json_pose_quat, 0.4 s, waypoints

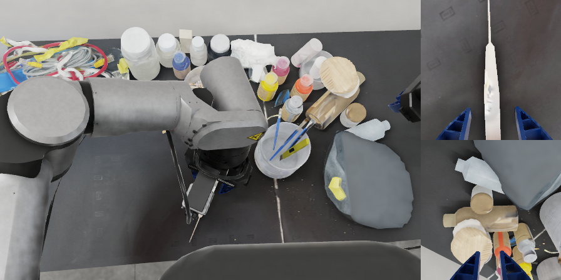R 362 -303 205, 11 14 -98, -67 74 3, 17. L 255 7 39, -29 13 -95, 41 91 0, 38. Camera 141 14 885, 23 -1 -97, -3 -100 0
{"right": {"position": [0.362, -0.303, 0.205], "rotation": [0.078, -0.354, 0.931, 0.044], "gripper": 0.017}, "left": {"position": [0.255, 0.007, 0.039], "rotation": [0.157, -0.205, -0.966, -0.033], "gripper": 0.038}}

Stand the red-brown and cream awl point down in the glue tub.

{"left": {"position": [0.255, 0.006, 0.034], "rotation": [0.153, -0.204, -0.966, -0.034], "gripper": 0.030}}
